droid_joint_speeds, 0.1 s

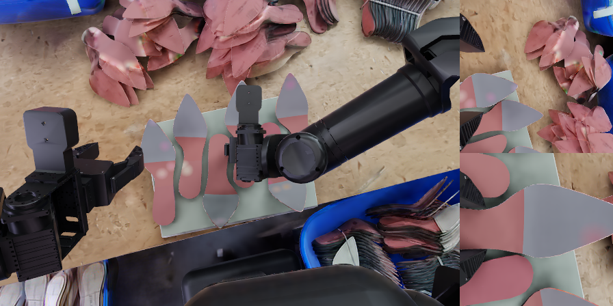R joints 79 -151 -54 -130 -156 -31 -66, 376 -70 63, 33 -7 -94, -21 -98 0, 50. L joints 35 97 42 -150 134 28 58, 368 184 242, 62 -19 -76, -30 -96 0, 71. Camera 165 17 760, 29 -6 -96, -21 -98 0

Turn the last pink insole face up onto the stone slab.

[0.01, 0.00, 0.01, 0.00, 0.00, -0.01, 0.00, 0.71, 0.00, 0.00, 0.00, 0.00, 0.00, 0.00, 0.00, 0.25]
